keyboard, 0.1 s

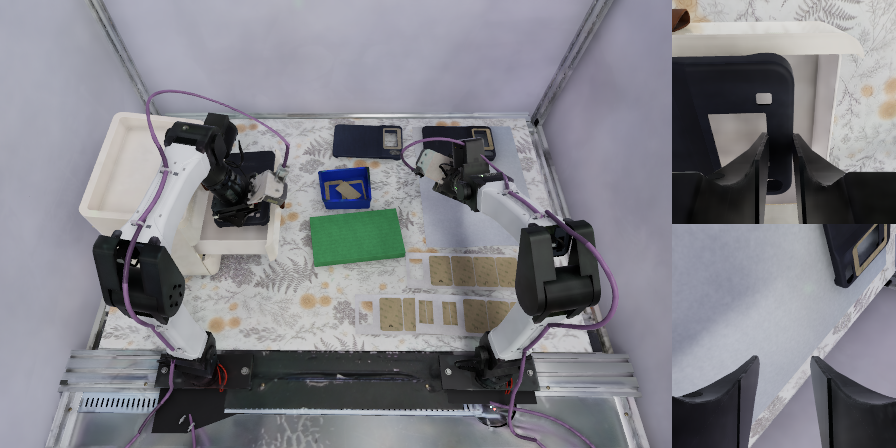R 317 845 608, 11 74 67, 39 -65 65, 41. L -214 774 469, 35 93 -3, -1 -3 -100, 18. Camera 951, -1 86 51, 100 1 0

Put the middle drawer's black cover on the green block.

R> a1 r1 s7 k1 e2 j1 z5 L> d11 r3 w1 i1 q1 x18
